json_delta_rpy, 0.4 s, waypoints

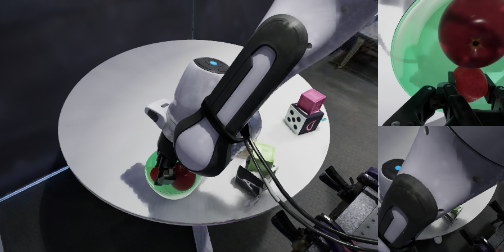R 542 313 59, 17 30 -94, -87 49 0, 39. Camera 202 473 613, 56 -43 -71, -60 -80 1

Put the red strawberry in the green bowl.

{"arm": {"position": {"x": -1.2, "y": -0.6, "z": 0.2}, "rotation": {"roll": -0.2, "pitch": 0.1, "yaw": 0.1}, "grip": 0.62}}
